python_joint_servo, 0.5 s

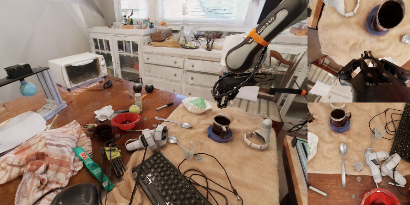R joints -17 9 -10 -139 0 147 28, 423 -220 88, -5 1 -100, 83 56 -4, 26. Camera 381 537 512, 45 -73 -52, -85 -52 -1
arm.servo_j([-0.299, 0.166, -0.176, -2.434, 0.006, 2.560, 0.493])
arm.gripper.move(0.026)

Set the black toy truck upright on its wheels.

arm.servo_j([-0.372, 0.265, -0.230, -2.401, 0.101, 2.670, 0.579])
arm.gripper.move(0.000)
